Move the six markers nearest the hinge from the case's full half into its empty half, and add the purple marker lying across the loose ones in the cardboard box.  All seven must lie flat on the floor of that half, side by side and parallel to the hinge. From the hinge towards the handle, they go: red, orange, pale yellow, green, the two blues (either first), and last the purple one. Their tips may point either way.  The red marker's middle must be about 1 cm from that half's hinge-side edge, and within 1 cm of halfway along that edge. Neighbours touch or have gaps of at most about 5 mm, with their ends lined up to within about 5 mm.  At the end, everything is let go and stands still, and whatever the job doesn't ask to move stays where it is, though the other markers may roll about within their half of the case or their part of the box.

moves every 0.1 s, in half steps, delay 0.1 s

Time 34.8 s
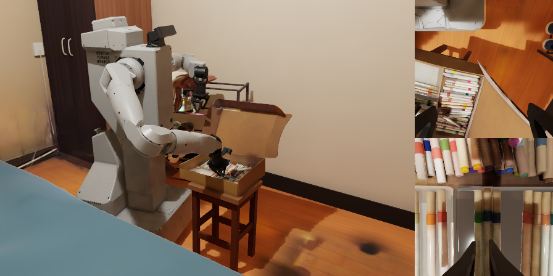C520 R516709686523592532580500441014e438628588 L486645767496600497534504594089e463597873

R490512508
R493512505
R493514505
R496510501e493514505
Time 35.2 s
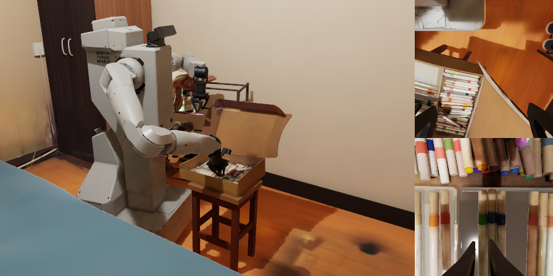C520 R515710687523592532581501441014e438629589 L486645767496600497534504594089e463597873

R498506501e492512503
R496504499
R497502499
hold
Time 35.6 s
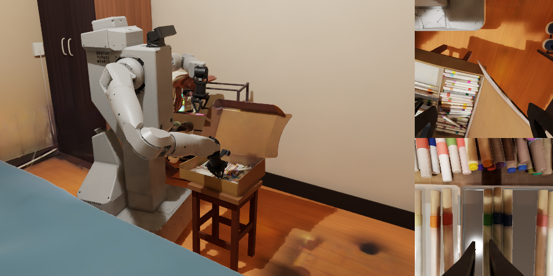C520 R514712688523592532581500441014e437631589 L486645767496600497534504594089e463597873

hold
R502502495
R506504494
R505510496
R504510499
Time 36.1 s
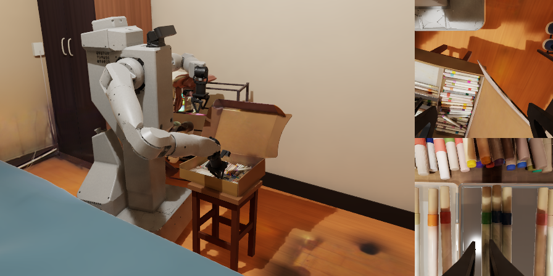C520 R515712687523592532581501441014e437631589 L486645767496600497534504594089e463597873

R498512505
R494512506
R489510510
R485508512
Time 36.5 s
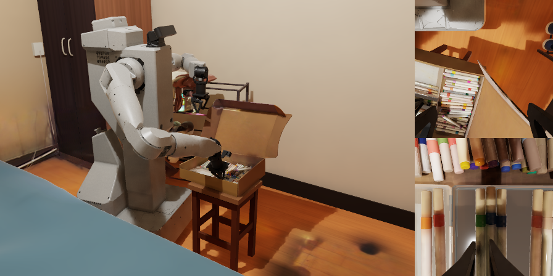C520 R516713687524592532580500441014e437631590 L486645767496600497534504594089e463597873

R483508511
R481508513e489516504
R479508514e489516504
R477510513
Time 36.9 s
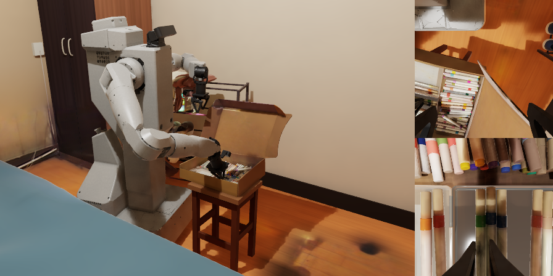C520 R516713687526592531580498440014e436632590 L486645767496600497534504594089e463597873

R482512509
R487516505
R489514504
R489514504
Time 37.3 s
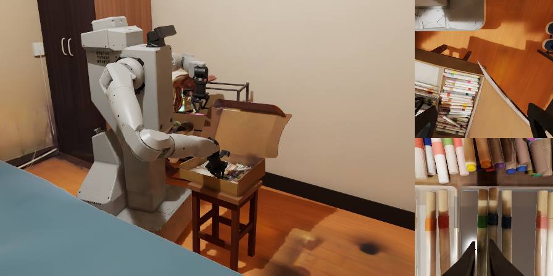C520 R515713688526591531580498441014e435633590 L486645767496600497534504594089e463597873

R487514505
R487514505
R488514502
R487514505
R487514505
R489514504
R487510505
R485506505
R485506505
R485508505
R490512502
R492516501
R492514503
R490514502
R490514502
R492514501
